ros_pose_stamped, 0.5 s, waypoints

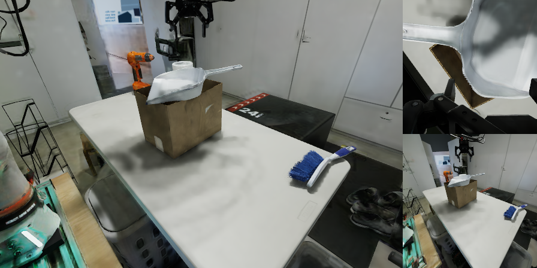R 606 -38 372, 0 -1 -100, -87 49 0, 89. Camera 136 -591 460, 57 62 -54, 73 -69 -3
pose: {position: {x: 0.6055, y: -0.0379, z: 0.3722}, orientation: {x: 0.506, y: -0.862, z: 0.002, w: 0.002}}
gripper: {position: 0.0888}

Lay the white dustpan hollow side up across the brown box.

pose: {position: {x: 0.6048, y: -0.0374, z: 0.3718}, orientation: {x: 0.508, y: -0.861, z: 0.000, w: 0.004}}
